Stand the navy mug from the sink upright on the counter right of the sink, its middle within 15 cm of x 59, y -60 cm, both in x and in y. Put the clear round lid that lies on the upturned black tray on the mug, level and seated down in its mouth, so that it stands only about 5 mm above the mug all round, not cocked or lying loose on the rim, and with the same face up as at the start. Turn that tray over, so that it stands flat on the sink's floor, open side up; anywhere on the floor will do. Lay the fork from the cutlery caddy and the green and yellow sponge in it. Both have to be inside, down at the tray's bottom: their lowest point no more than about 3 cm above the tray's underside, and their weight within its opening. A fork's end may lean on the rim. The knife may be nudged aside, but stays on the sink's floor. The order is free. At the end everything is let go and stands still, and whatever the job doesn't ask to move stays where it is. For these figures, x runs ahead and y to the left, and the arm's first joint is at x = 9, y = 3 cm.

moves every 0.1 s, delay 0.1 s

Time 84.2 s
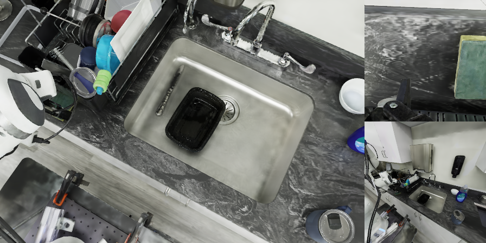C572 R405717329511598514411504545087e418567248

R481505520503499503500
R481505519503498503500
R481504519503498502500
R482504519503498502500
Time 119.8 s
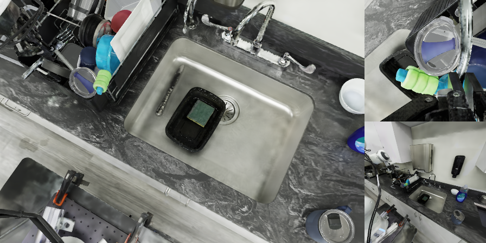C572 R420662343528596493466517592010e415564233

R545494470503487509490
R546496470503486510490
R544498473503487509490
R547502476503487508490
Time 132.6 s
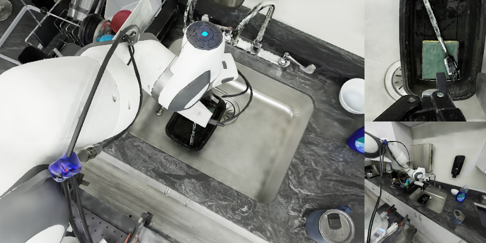C572 R507710332500600500415500552030e445577258

hold
hold
hold
hold
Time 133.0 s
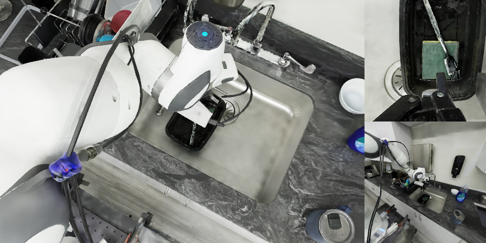C572 R507711332499600500415500552030e445577258

done
